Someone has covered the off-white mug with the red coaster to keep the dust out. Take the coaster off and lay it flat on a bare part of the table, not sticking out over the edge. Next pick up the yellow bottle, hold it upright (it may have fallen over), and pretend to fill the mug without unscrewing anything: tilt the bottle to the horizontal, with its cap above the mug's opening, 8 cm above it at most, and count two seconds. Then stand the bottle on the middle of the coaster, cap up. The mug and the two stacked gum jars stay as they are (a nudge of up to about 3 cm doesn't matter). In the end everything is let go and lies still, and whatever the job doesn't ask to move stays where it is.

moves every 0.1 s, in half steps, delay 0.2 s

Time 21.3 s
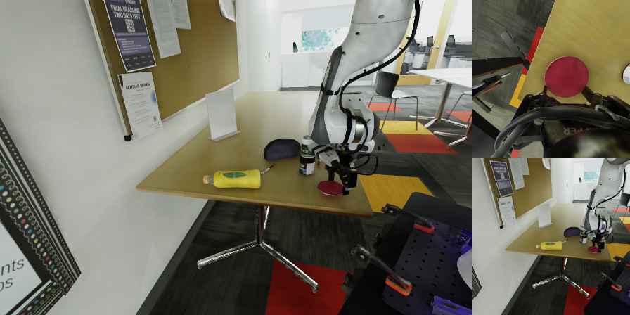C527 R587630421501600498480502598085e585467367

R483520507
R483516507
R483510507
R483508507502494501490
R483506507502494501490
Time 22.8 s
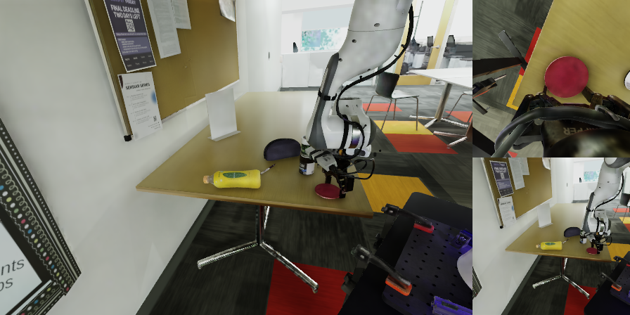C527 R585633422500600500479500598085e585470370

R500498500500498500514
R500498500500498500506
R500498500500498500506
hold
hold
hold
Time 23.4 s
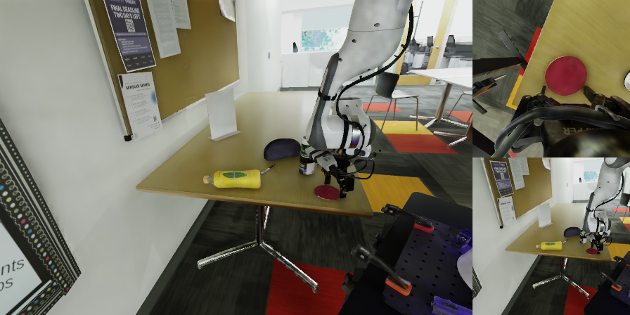C527 R585633422500600500478500598091e585469369

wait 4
R502482499
R504466501
R483438498498504501500
R461412494496506501500
R434418485494510502500
R411432477492512502500
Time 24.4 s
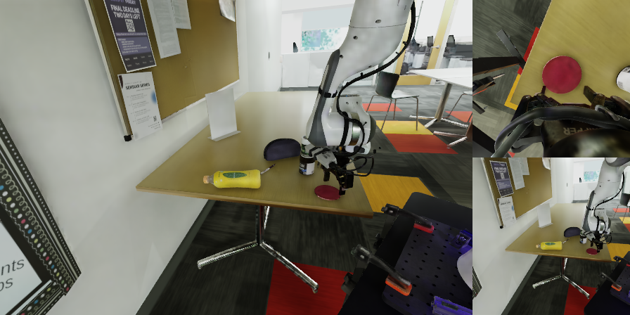C527 R584629425500600501477499597091e585467367

R405452472492514502500
R434472473492512500500
R439478482491512498500
R436476493491512498500
R423470501491514498500
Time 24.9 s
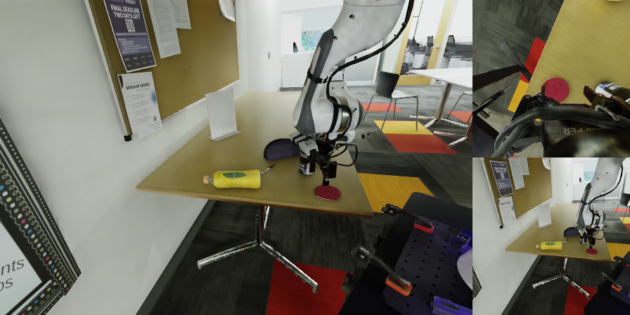C527 R567620423497600500482499598091e580462358

R435474499492512500500
R432472500492512500500
R430470503491512498500
R421466507491512498500
R437472505493510498500
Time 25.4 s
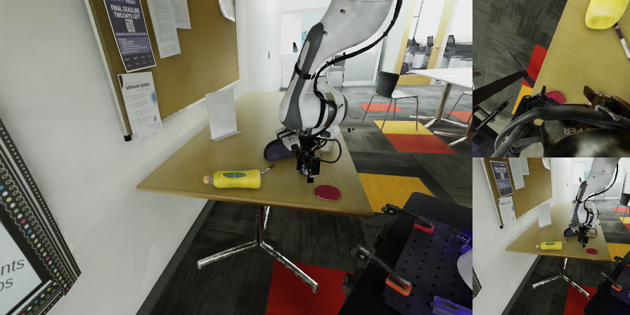C527 R552615424496600498487502599091e576461355

R433472506493512498500
R434472508493512498500
R422470511491514498500
R439478511493512496500
R435480514493512496500
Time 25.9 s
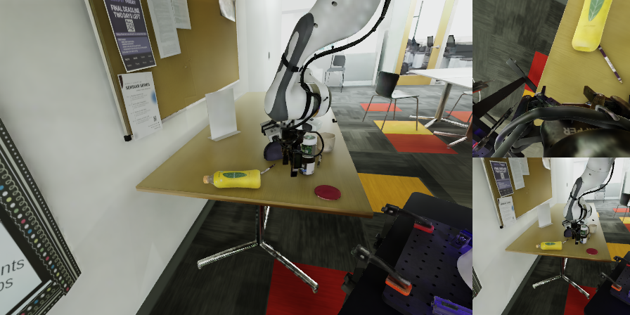C527 R539609426494600496491503600091e573462352

R432484517493512496500
R420482520493512496500
R436490516492510494500
R433492519492510494500
R430494524492512494500
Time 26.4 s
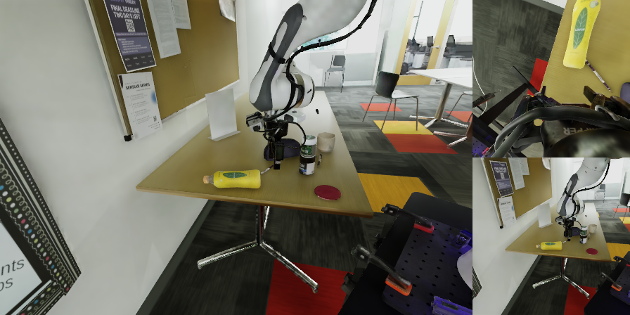C527 R526604429492600495496505600091e570463352

R419492529492512494500
R434496523495510495500
R428502526495510495500
R425506529495510495500
R415508532493512496500
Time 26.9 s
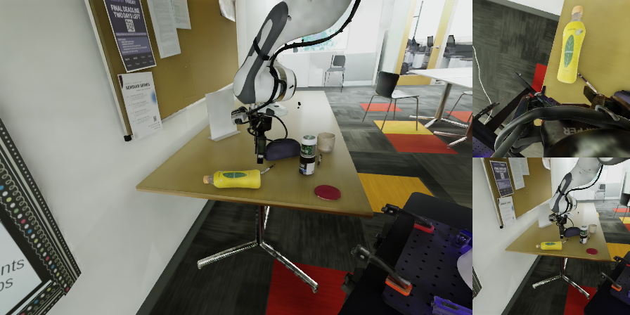C527 R513600434491599493501507600091e566468353

R426510527493510496500
R430514524493510496500
R437516522493508496500
R443516518493508496500
R449516516493508498500
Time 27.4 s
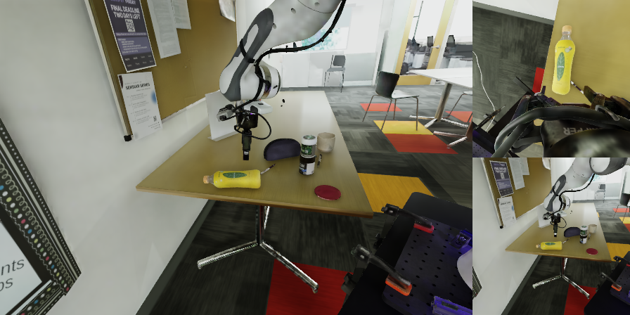C527 R502600439491599492505508600091e562475356

R456514512493508498500
R463512510493508498500
R470510504493506498500
R471510502493506498500
R473510499493506498500
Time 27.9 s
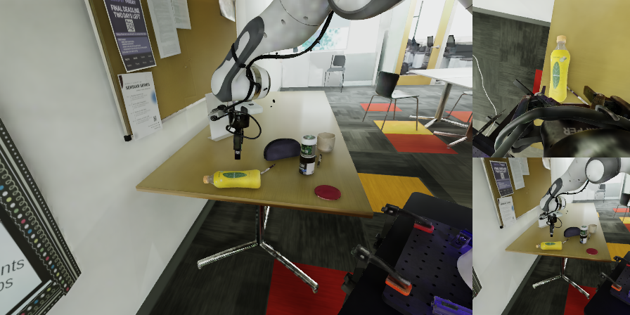C527 R496600443491599492507509599091e559481358

R471510500494506500500
R471510500494506500500
R474510497494504500500
R479510491494504500500
R483510490493504498500
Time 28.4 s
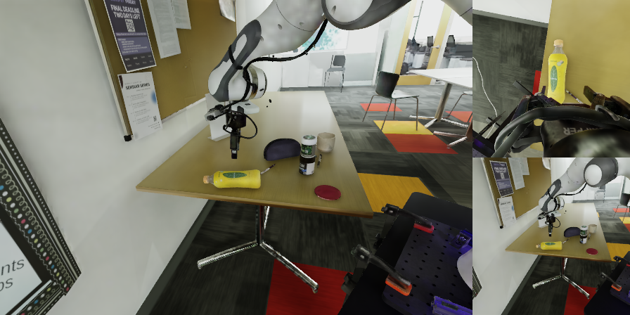C527 R493601445491599492508509599091e558483359

R484508488491504498500
R486508487491504498500
R487508489494504500500
R487508491496504499500
R490506493
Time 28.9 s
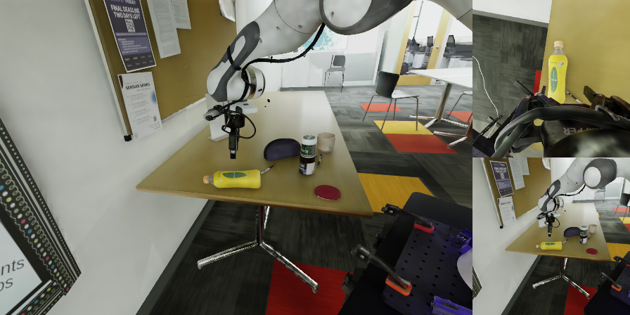C527 R492601444492599490509510599091e558485360

R493502496
R495500497
hold
hold
hold
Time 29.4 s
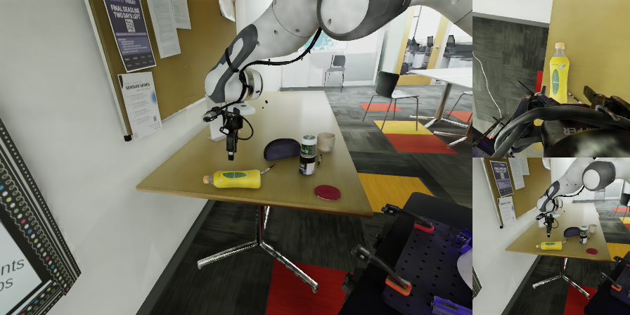C527 R491602443492599489510512599091e557487360

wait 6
R503514497
R504528493
R503558489
R500582485
R498594486
R496574493
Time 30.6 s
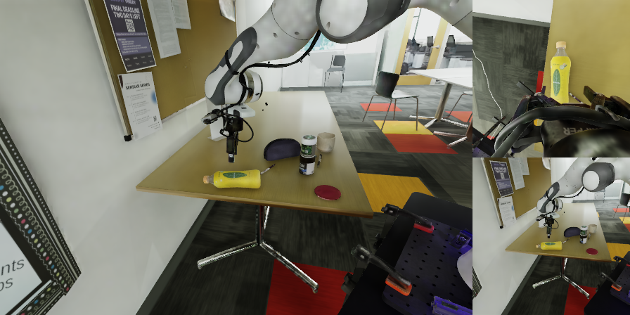C527 R491607442492599487511513598091e557489360

R493564496503498503500
R490552501504496505500
R487546504504496505500
R485542506506496507500
R484540509506496507500
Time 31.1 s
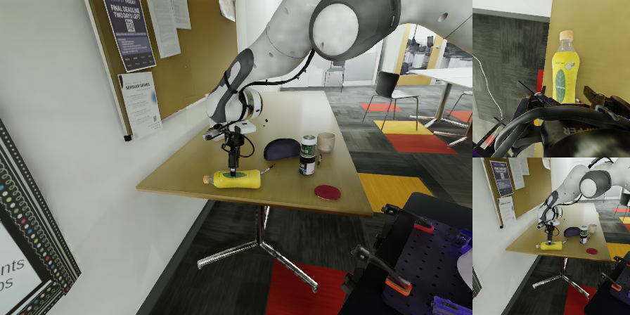C527 R492619439494599487511514598091e554494361

R484534509504498507500
R486526510504498505500
R484524511504496505500
R484522511504496505500
R484526511504498505500
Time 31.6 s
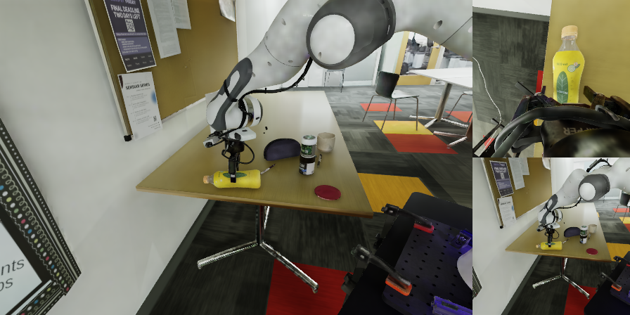C527 R492624438494599487511513598091e554497361

R486526510504498505500
R486522510504498507500
R487516512504498507500
R487512512504498507500
R487508512504498505500
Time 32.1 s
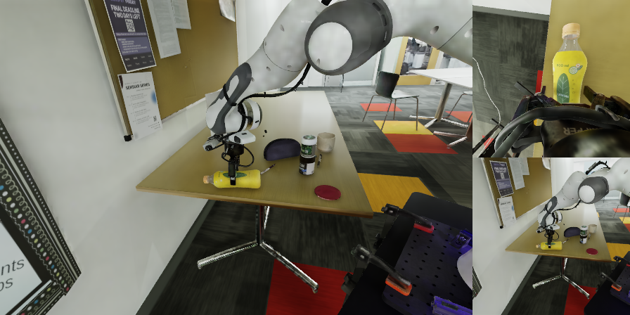C527 R491626438494599488511513598091e553499362

R489508511504498505500
R489508511504498505500
R492508508504498505500
R496506507
R497504505
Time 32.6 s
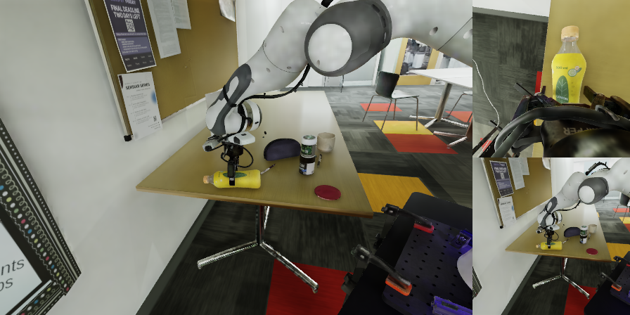C527 R490627439492599489511512599091e553500362

hold
hold
hold
hold
hold
